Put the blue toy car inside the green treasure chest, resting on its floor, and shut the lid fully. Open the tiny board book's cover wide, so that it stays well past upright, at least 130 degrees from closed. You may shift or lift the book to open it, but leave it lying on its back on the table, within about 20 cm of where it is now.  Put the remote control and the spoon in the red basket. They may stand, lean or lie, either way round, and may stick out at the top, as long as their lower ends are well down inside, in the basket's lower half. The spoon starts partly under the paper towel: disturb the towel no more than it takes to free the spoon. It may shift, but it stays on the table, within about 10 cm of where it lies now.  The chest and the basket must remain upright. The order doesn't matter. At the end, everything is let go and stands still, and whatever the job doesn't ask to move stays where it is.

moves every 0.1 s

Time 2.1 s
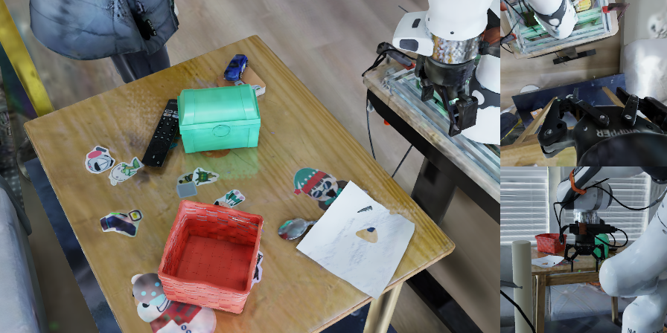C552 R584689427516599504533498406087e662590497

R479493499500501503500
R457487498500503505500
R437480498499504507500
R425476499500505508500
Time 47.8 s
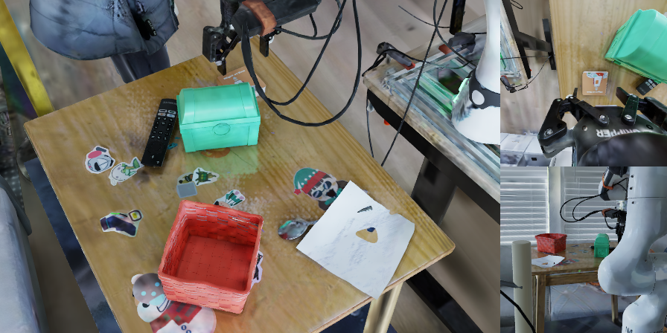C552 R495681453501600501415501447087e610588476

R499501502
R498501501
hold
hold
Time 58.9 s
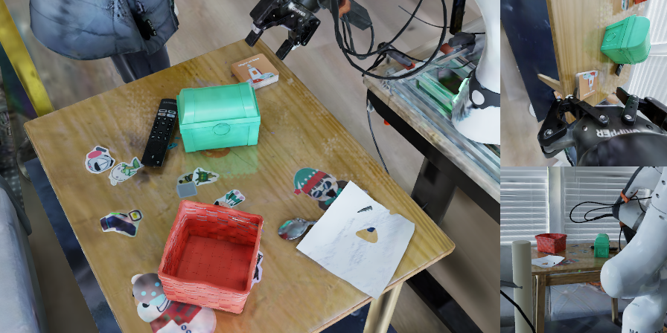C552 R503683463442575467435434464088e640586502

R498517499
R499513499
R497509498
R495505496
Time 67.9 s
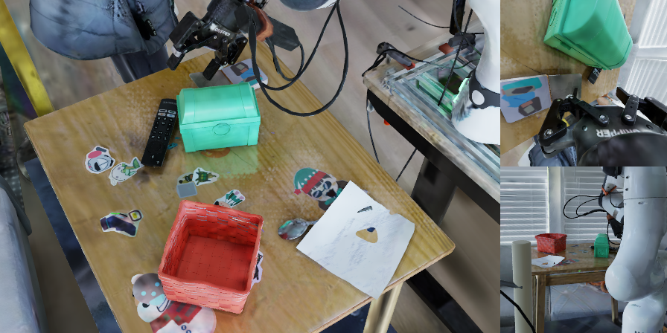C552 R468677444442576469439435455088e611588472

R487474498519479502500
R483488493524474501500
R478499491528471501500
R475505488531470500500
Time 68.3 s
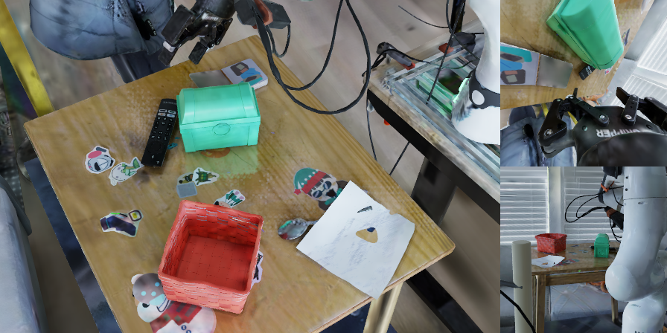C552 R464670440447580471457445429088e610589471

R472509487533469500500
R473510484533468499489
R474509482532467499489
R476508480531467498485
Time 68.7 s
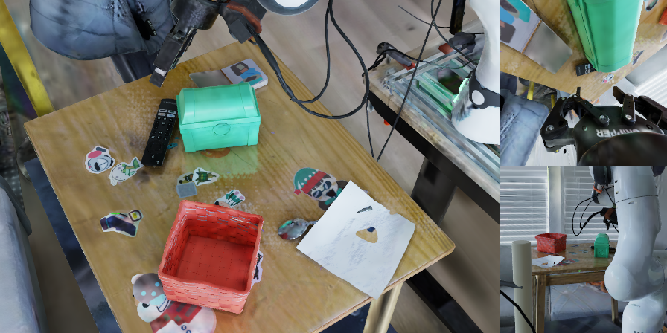C552 R459671433454586479486470406076e603593462

R478507480531466497493
R480507479530466496488
R481507479529466495493
R483507479528465494492
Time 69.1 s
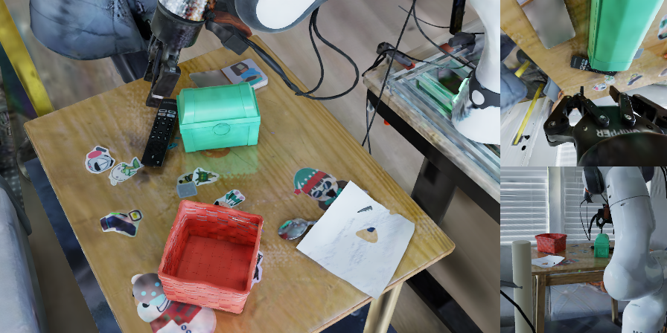C552 R455671424462592488522496402062e597599455

R484507480528465494500
R486508481527465493500
R488508481526465493500
R490509482525464492500
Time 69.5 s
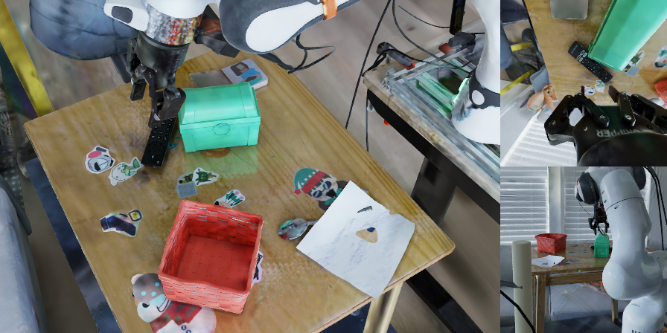C552 R454673414471596497557515419060e589607450

R492510483525464491500
R496511485524464490500
R499511487523464490500
R502512490522464489500
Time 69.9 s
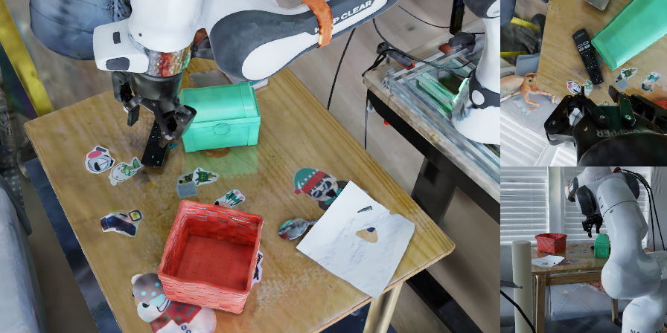C552 R457676405480598507585521453060e582617445

R505512492521464489500
R500508500515476492500
R495504506510488496500
R491501512506496499500
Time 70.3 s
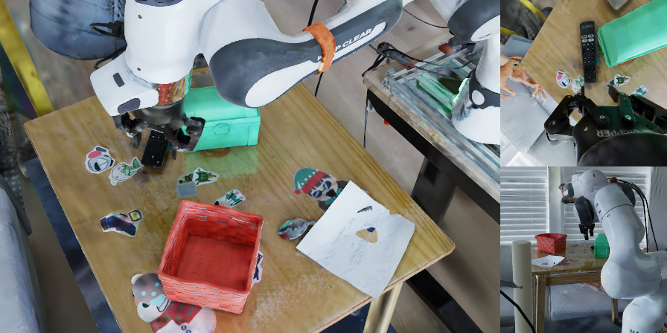C552 R459679401485598514596518479060e578625443

R491499515504499500500
R493498515503501500500
R495498514503502500500
R496499511503502500500
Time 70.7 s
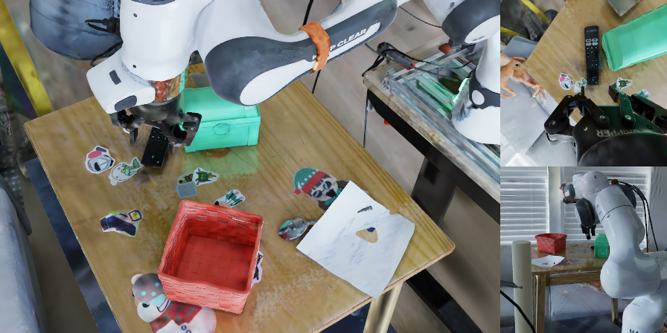C552 R458678404485597516596518480060e576626443

R497500506
R499501502
hold
R501501498
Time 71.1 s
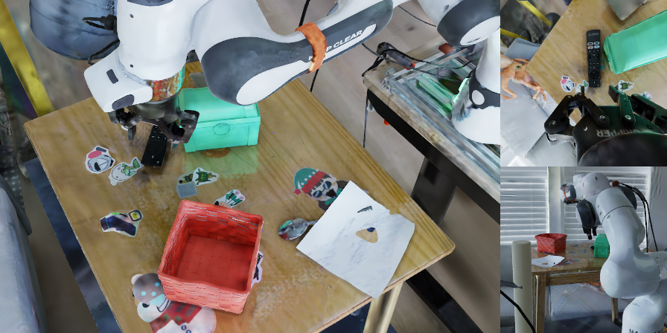C552 R457679405485597518596519480060e575627444

hold
hold
hold
hold
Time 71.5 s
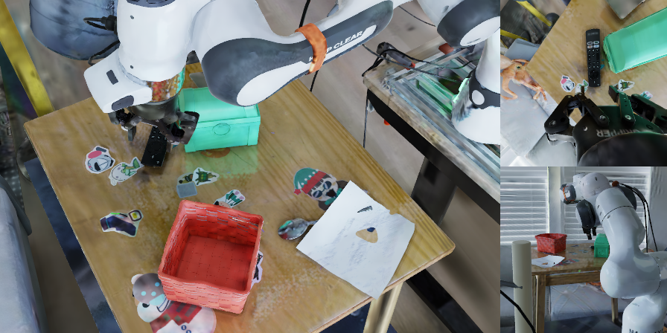C552 R457679404485597518596519479060e575628444

R499511503501498500500
R498520506502497500500
R498523506502497500500
R496525505501496501500
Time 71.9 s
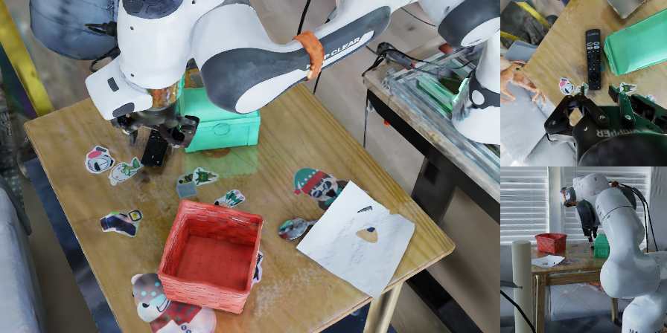C552 R457683406485597520596519480060e575628443

R496522505501495501500
R497519505501495501500
R498516504500495501500
R499513504500495501500
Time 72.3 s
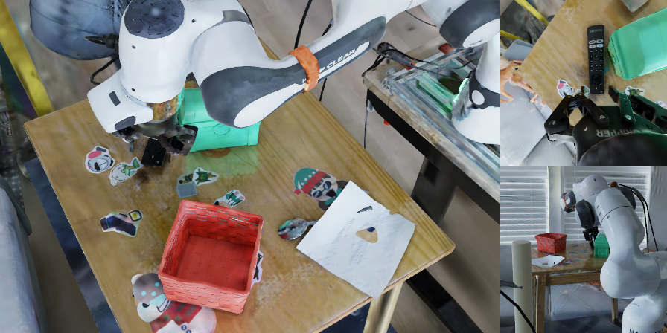C552 R456689407484596521596520481060e575628443

R500508503500496501500
R501507503499496501500
R501506503499497501500
R501507504499497500500
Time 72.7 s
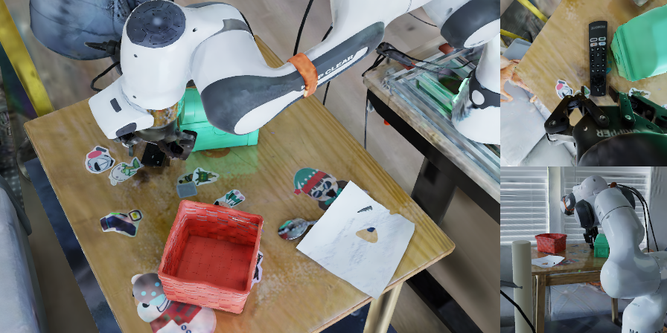C552 R455691407484596522596520482060e576628442

R501506504499497500500
R501503503499497500500
R501501502499497501500
R501500502499497501500
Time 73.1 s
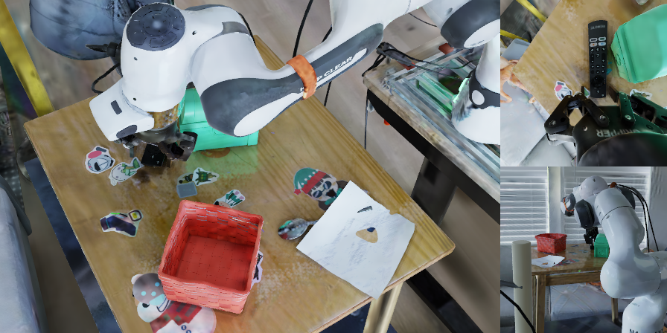C552 R455693408484596522596520482060e576627442

R501500502499497501500
R501500502499497500500
R503500503
R504501504
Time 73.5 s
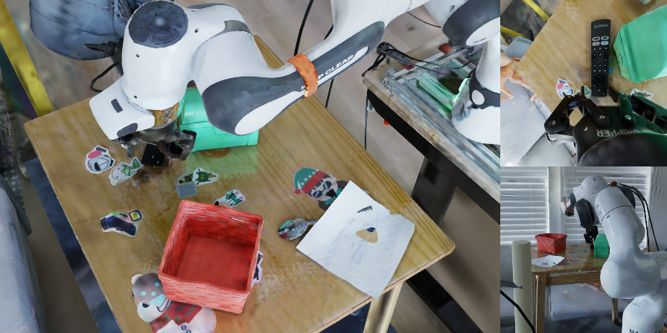C552 R455692407482596521596521484060e576626443

R504503504
R503504503
R502504501
R500503500
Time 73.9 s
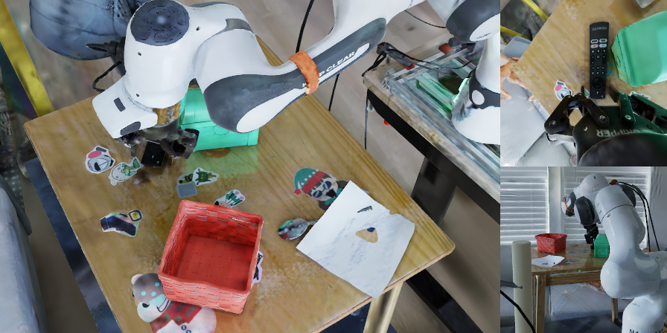C552 R456692408483596521597520485060e577625443

hold
hold
hold
hold
R499499499500500501460
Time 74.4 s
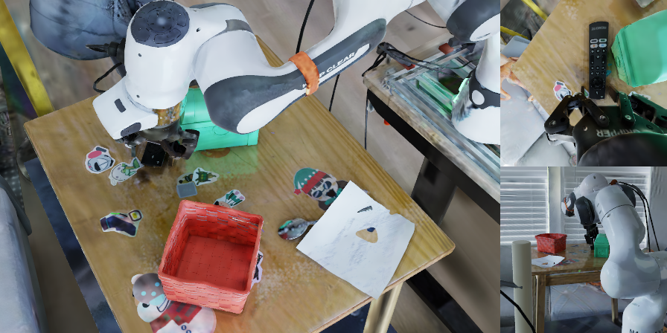C552 R456693408483596521597520485058e577625443

R499499499500500501460
R499500500500500500460
R500500501500500500460
R500500501500501500463
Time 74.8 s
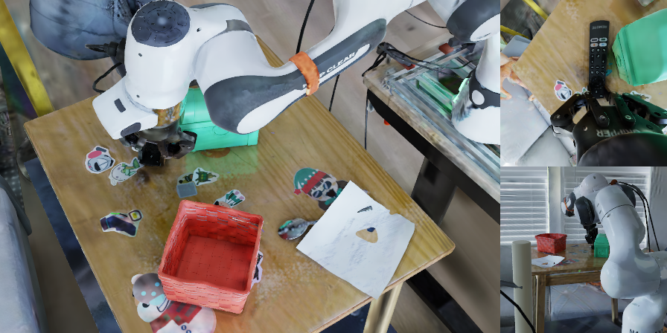C552 R456693408483596520597520485033e577625443

R500500501500501500467
R500500501500501500467
R500500501500501500467
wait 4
R497489497500498500490
R494478494500496500490
R489460489496495503490
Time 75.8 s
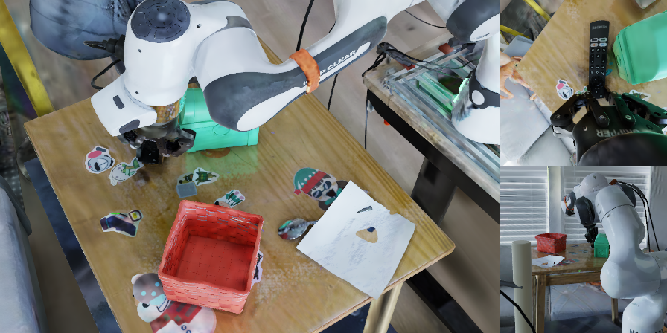C552 R455689407481596520597522485033e577625443

R485447485492495506490
R484439480486496509490
R485434475481497511490
R487431468477497514490
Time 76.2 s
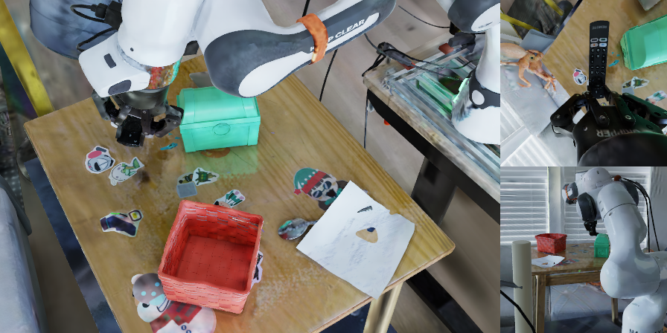C552 R449671402470595509594531484033e578621445

R490432464475497516490
R497438458475497514490
R503444453475497512490
R508451445475497509490
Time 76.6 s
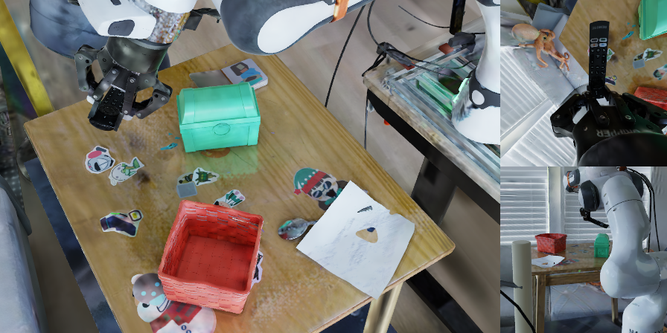C552 R445651390454587486588543478033e583613449

R511457440475497508490
R515468434477497505490
R519477431478497503490
R523487429479497500490
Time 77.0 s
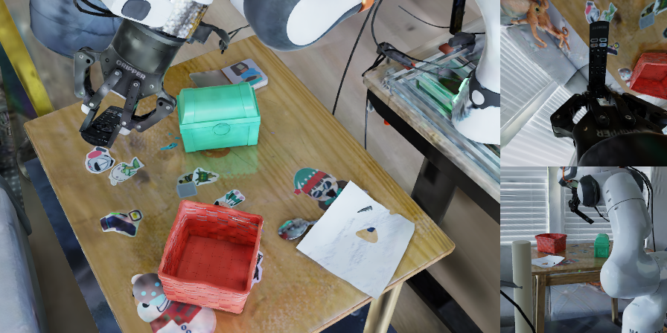C552 R448640371449579465585543470033e586611448

R525494428480497499490
R528498429483498496490
R529500430485498493490
R531500431488498490490
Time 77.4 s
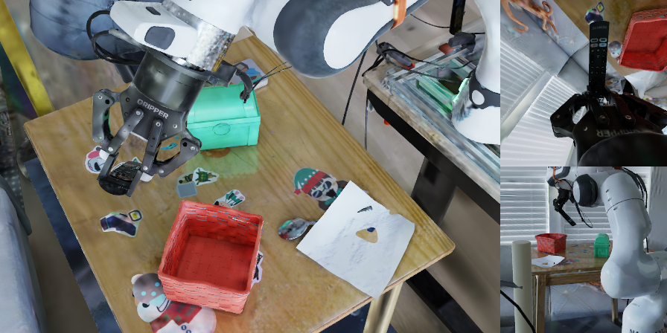C552 R458639350453574452588533466033e588612445

R531499432489499488490
R537499436492499485490
R542499440494500483490
R529499458495500488490
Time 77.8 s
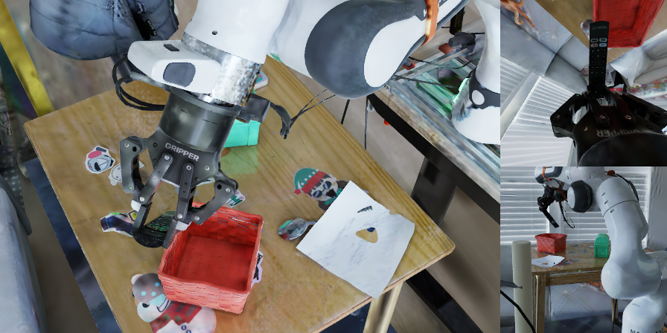C552 R471639333464576446592518464033e587617439

R514499474496500493490
R502500488498500497490
R497501495
R497500496
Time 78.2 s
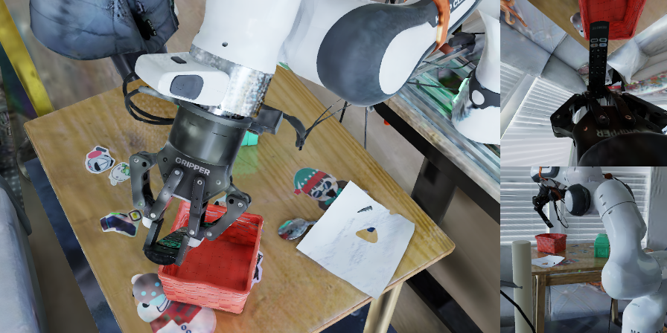C552 R473639329466577446592515463033e586619437

R497500497
R497499497
R498497497
R500495497
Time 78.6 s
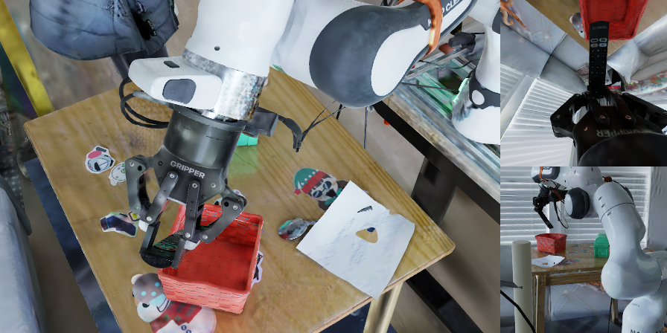C552 R472640328467577445592514463033e584622437

R501495498
R502496499
R502498500
R501500500
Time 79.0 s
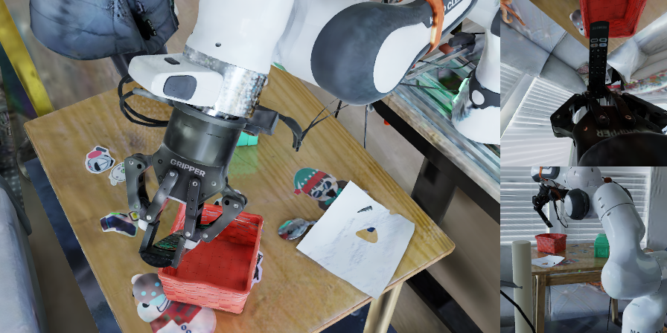C552 R472639328467576445592514464033e584622437

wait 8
R501507505495499500490
R502510508494499501490
R504518515489498503490
R509523523485498504490
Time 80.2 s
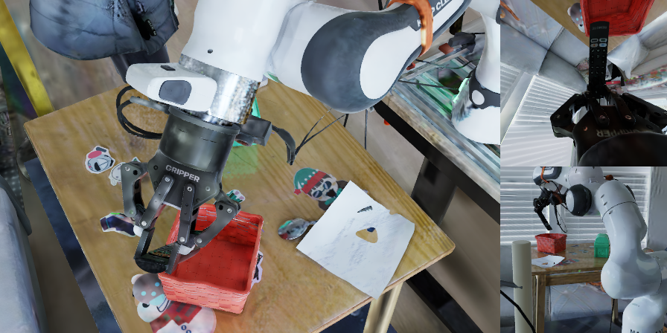C552 R470642327467571438592511463033e585618439

R515527530483497504490
R519532533486498504490
R521534533489499504490
R520534527495499504490
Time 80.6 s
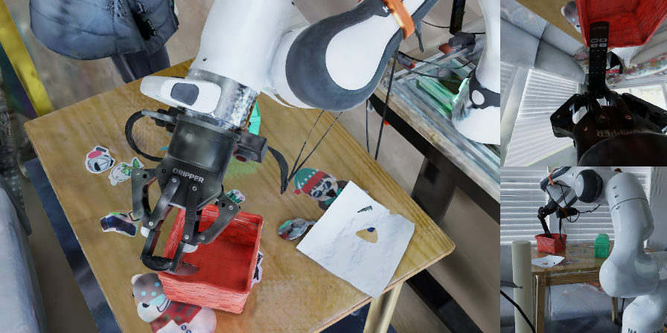C552 R471652332467557425593505463033e588610447

R517533520499500504490
R513525515501500504490
R510518511502500503490
R507511510502501503490
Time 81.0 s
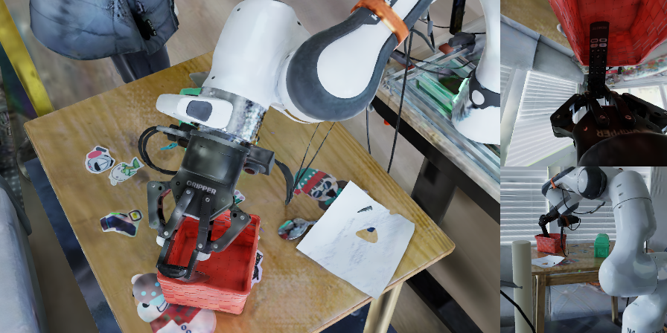C552 R474660334467557424593505464033e588608449

R505507510502501503490
R504503509501501504490
R503501509501501504490
R503499509501501503490
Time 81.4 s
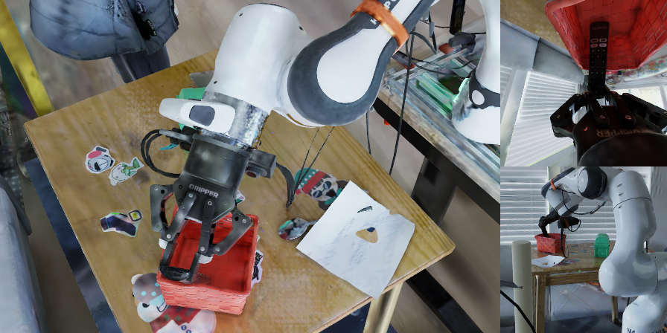C552 R474662335467557424593506464033e588608449

R503498509501501503490
R503498508501501503490
R503498508501501503490
R503499508
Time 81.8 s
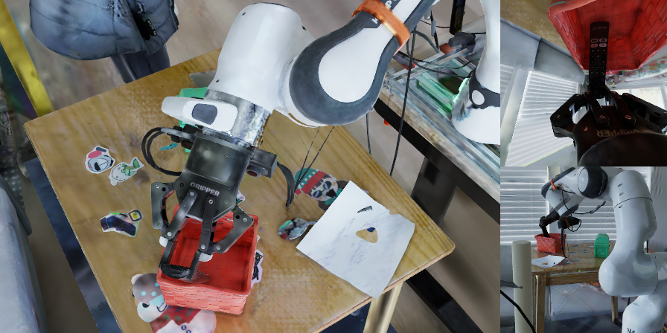C552 R474662335466556425593507463033e589607449

R503499506
R502499504
hold
hold
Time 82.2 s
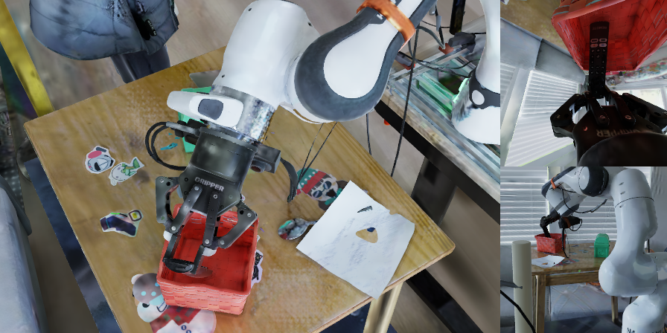C552 R475661337465556425592508463033e590606450

R499501499
R498501498
R498500498
R498500498
R498500498
R498500498
R498500498
R498500498
R498500498500500500521
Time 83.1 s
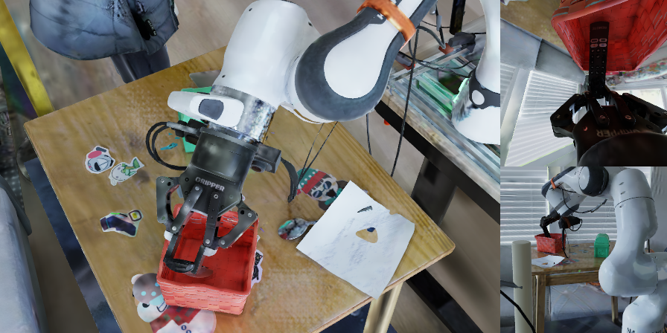C552 R476661337465557425592508463033e590606450

R498500498500500500521
R498500498500500500521
R498500498500500500514
R498501498500500500505
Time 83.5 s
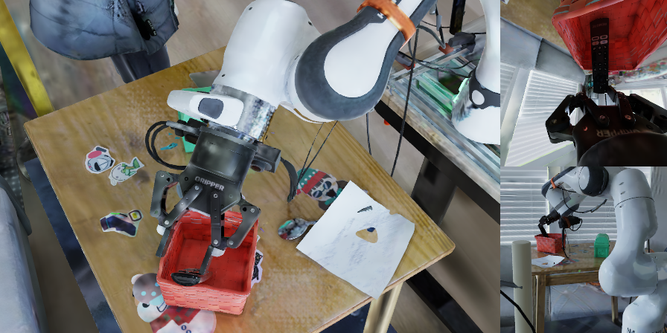C552 R475661337465556425592509463054e590606450

R498502499
R499502499
R499502499
hold
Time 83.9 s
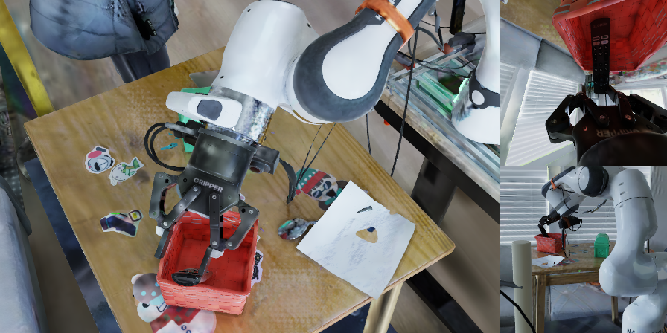C552 R475661337465556425592508463054e590606450

hold
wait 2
R505490508
R509481515
R523480529505505492500
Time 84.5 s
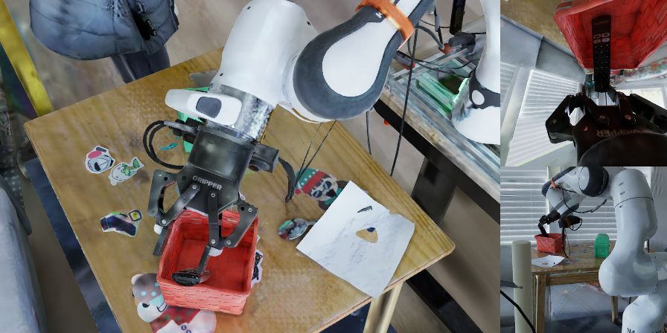C552 R475659337464556425592508462054e591605451

R538482541509510485500
R554490551514516477500
R565496556517520473500
R569502558519524472500
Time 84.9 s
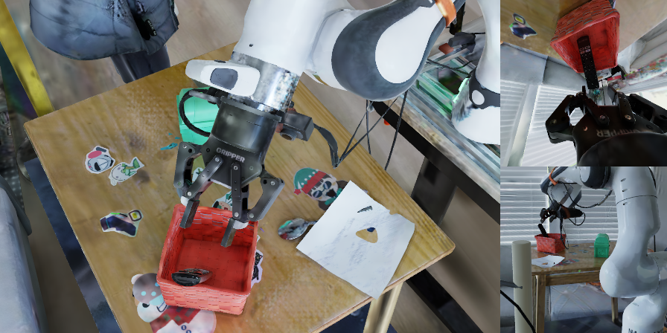C552 R485655345467571437587497450054e600598454

R569506559519527473500
R565519558519530475495
R561530556519531477495
R554544552519532480500
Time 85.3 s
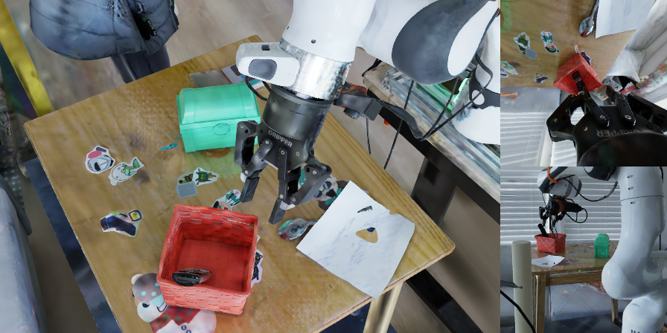C552 R502659357472588461568489427049e610592459

R549552548520532482500
R543557545520532485500
R539558542520532487500
R526541533514523491500
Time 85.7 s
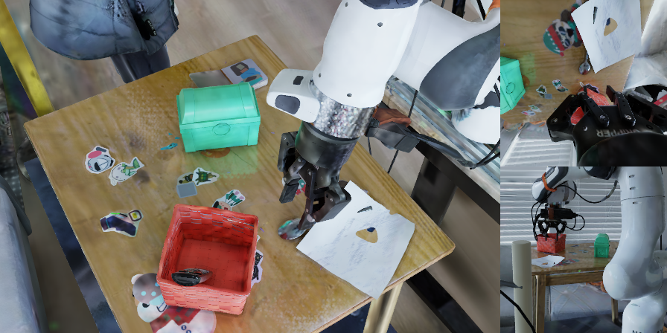C552 R515675366478597486542496409049e613591459

R514524524508514495500
R506510518504508498500
R503503517503505499500
R504501516503504499500
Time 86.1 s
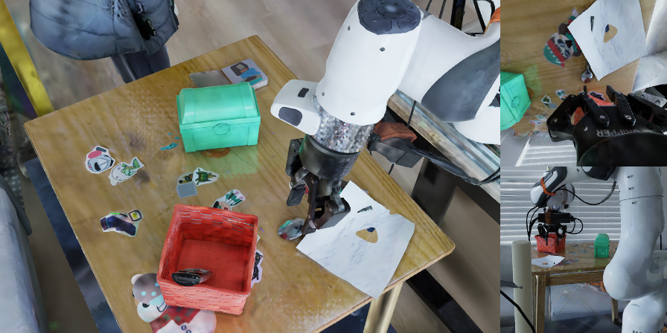C552 R516679368480597490535498406049e612591458

R505501515503503499500
R505500512502502499500
R505499509
R505498506
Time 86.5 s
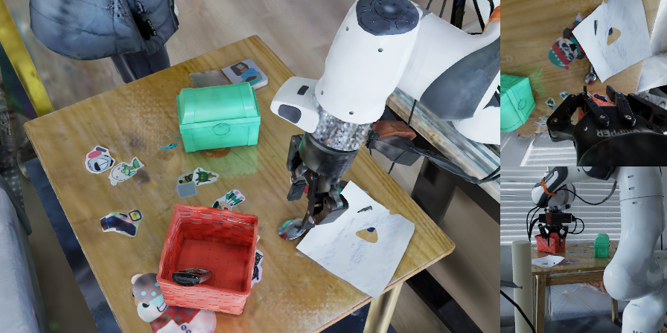C552 R517680370480598493533500406049e613591458

R504498504
R502499501
hold
hold
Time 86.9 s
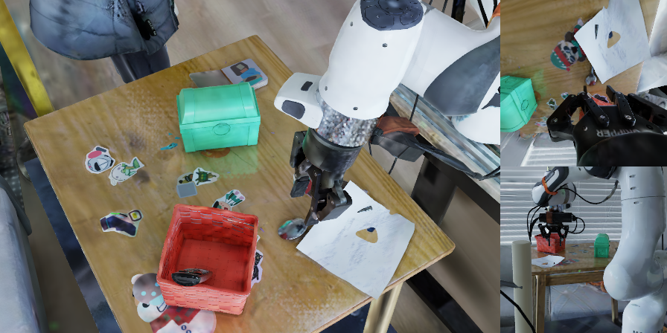C552 R518679371481598493533500406049e613591459

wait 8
R497510502500501500500
R495520505500503500500
R495519505
R494522502
R493521499
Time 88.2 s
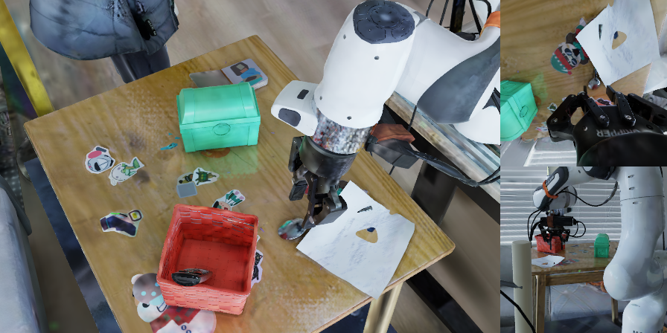C552 R517685373482598495531501405050e612591458

R493521497
R493519497
R493516497
R494512498
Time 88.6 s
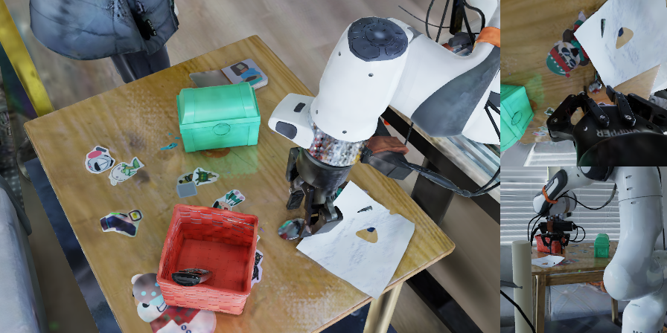C552 R517690373482598495531501405050e611592457

R494510498
R494510499
R494511499
R494511499
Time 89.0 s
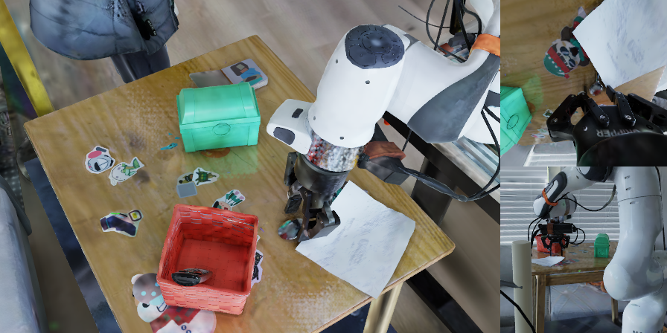C552 R516692372481598495531501405050e610593456

R495508498
R495505498
R496504499
R496503499
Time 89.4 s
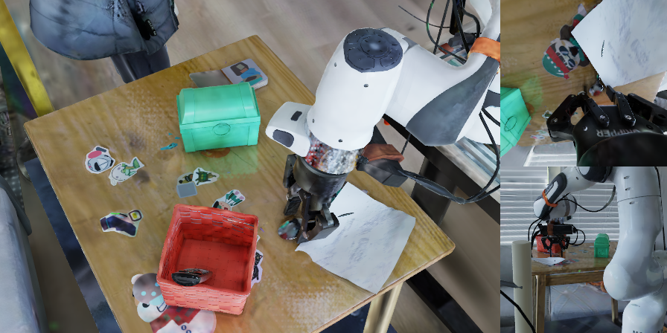C552 R516693372481598495531501405050e610593456

R496503499
R496503499
R497504499
R498503499
